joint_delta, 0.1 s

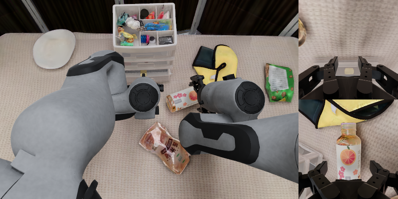R joints -27 16 30 -147 1 184 24, 533 -191 93, 38 15 -92, -85 -33 -40, 85. L joints -38 32 18 -121 57 177 52, 588 -7 58, 48 1 -88, -3 100 0, 41. Camera 236 -24 834, 36 0 -93, 0 -100 0

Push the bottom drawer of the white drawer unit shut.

R523510479505498508504499 L513506488511490494515499
